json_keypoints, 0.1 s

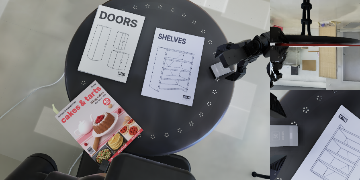R 528 -223 35, -12 17 -98, 80 61 1, 85. L 50 123 11, 99 -14 -4, 4 -1 100, 5. Camera 154 34 1048, 19 5 -98, 26 -97 0
{"right": {"points": [542.3, -243.6, 152.9, 486.2, -255.4, 35.0, 570.1, -191.5, 35.8]}, "left": {"points": [-68.5, 139.2, 15.4, 50.7, 122.5, 23.2, 49.8, 122.8, -1.4]}}

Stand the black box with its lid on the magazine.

{"right": {"points": [539.2, -239.4, 133.5, 482.4, -251.1, 16.0, 565.9, -187.5, 16.2]}, "left": {"points": [-70.0, 138.1, 40.6, 49.1, 121.3, 46.5, 48.4, 121.4, 26.5]}}
